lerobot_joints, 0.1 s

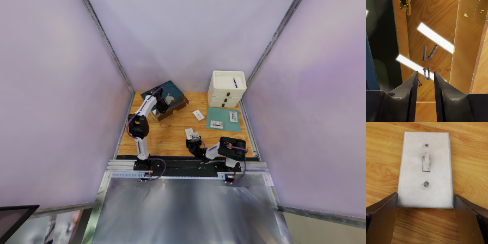R joints 73 99 23 43 53 27, 214 -38 28, 91 25 -33, 27 -96 2, 70. L joints -11 116 106 -63 15 41, 423 203 126, 22 -31 -93, -80 -59 1, 18. Camera -158 25 954, 50 1 -86, 2 -100 0
{"right_j1.pos": 73.3, "right_j2.pos": 98.8, "right_j3.pos": 22.6, "right_j4.pos": 42.9, "right_j5.pos": 53.2, "right_j6.pos": 26.9, "right_grip.pos": 82, "left_j1.pos": -10.8, "left_j2.pos": 116.3, "left_j3.pos": 105.9, "left_j4.pos": -62.6, "left_j5.pos": 15.1, "left_j6.pos": 40.5, "left_grip.pos": 21}

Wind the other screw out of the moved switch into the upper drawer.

{"right_j1.pos": 73.3, "right_j2.pos": 98.8, "right_j3.pos": 22.6, "right_j4.pos": 42.9, "right_j5.pos": 53.2, "right_j6.pos": 26.9, "right_grip.pos": 66, "left_j1.pos": -10.9, "left_j2.pos": 115.9, "left_j3.pos": 105.1, "left_j4.pos": -62.0, "left_j5.pos": 15.4, "left_j6.pos": 40.4, "left_grip.pos": 21}
